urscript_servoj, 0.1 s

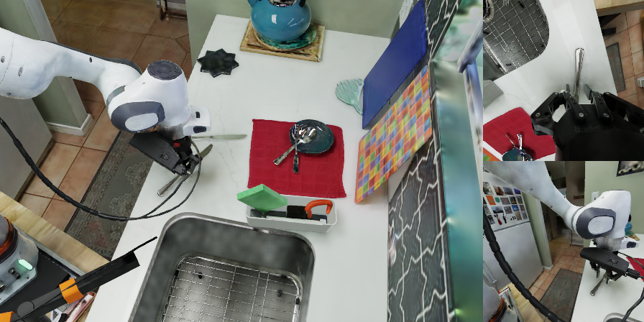R joints -5 -1 -32 -133 -1 133 -31, 402 -309 28, -2 -2 -100, 10 99 -3, 41. Camera -87 -782 958, 52 30 -80, 52 -85 1
servoj([-0.0879, -0.0098, -0.5586, -2.3224, -0.0225, 2.3281, -0.5404])
rq_move(135)

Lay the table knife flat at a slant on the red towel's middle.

servoj([-0.0876, 0.0048, -0.5586, -2.3460, 0.0272, 2.3658, -0.5683])
rq_move(136)
